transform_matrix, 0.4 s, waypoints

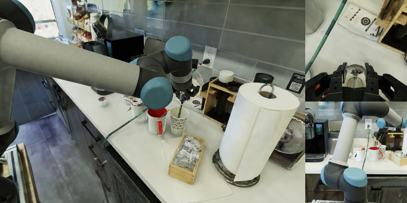R 739 -198 176, 47 22 -86, 46 -89 2, 32. Camera 225 -577 555, 55 63 -55, 75 -66 1
matrix: 0.757 0.455 0.469 0.739 0.401 -0.890 0.216 -0.198 0.516 0.025 -0.856 0.176; gripper: 0.032

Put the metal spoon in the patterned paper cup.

matrix: 0.762 0.454 0.462 0.738 0.399 -0.891 0.218 -0.200 0.511 0.018 -0.860 0.157; gripper: 0.000
